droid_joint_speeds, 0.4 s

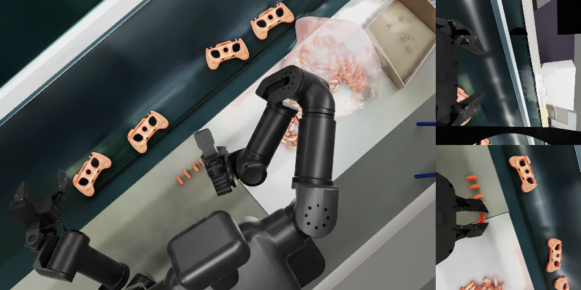R joints -89 -41 136 -151 -125 -45 -80, 247 -125 39, 27 -5 -96, -19 -98 -1, 30. L joints 1 10 23 -132 -28 66 -61, 480 359 111, 78 -17 -60, -23 -97 -3, 108. Camera 211 -120 1350, 4 -2 -100, -54 -84 0

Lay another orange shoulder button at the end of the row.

[-0.11, 0.36, 0.42, -0.01, 0.63, 0.05, -0.03, 0.78, 0.00, 0.00, 0.00, 0.00, 0.00, 0.00, 0.00, 0.00]
